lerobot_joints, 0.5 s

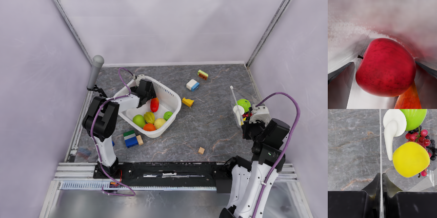R joints -29 26 38 -48 -24 -21, 184 -338 171, 84 0 -55, 5 -100 7, 2. L joints -24 111 66 1 -25 -30, 457 164 39, 75 12 -65, 24 -97 10, 83. Camera -112 15 853, 50 3 -87, 1 -100 -3
{"right_j1.pos": -29.2, "right_j2.pos": 25.9, "right_j3.pos": 37.6, "right_j4.pos": -48.5, "right_j5.pos": -24.1, "right_j6.pos": -21.1, "right_grip.pos": 2, "left_j1.pos": -23.8, "left_j2.pos": 111.0, "left_j3.pos": 65.5, "left_j4.pos": 0.7, "left_j5.pos": -24.8, "left_j6.pos": -29.7, "left_grip.pos": 99}

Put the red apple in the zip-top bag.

{"right_j1.pos": -46.2, "right_j2.pos": 36.8, "right_j3.pos": 45.1, "right_j4.pos": -58.8, "right_j5.pos": -40.5, "right_j6.pos": -35.0, "right_grip.pos": 0, "left_j1.pos": -23.8, "left_j2.pos": 111.0, "left_j3.pos": 65.5, "left_j4.pos": 0.7, "left_j5.pos": -24.8, "left_j6.pos": -29.7, "left_grip.pos": 100}
